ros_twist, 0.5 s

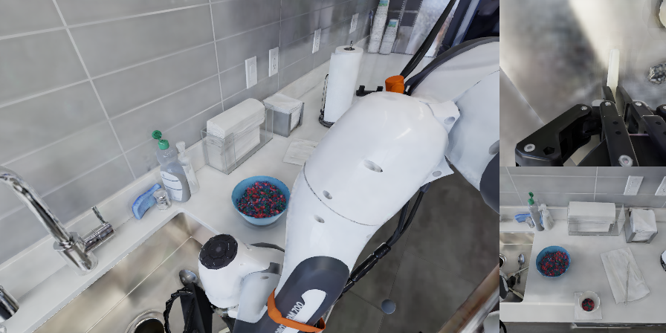R 383 443 -129, -2 0 -100, 98 -18 -2, 10. Camera 156 507 584, 67 -39 -63, -53 -85 -4

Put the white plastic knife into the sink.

twist: {linear: {x: 0.000, y: 0.000, z: -0.004}, angular: {x: 0.01, y: 0.01, z: -0.01}}
gripper: {position: 0.000}
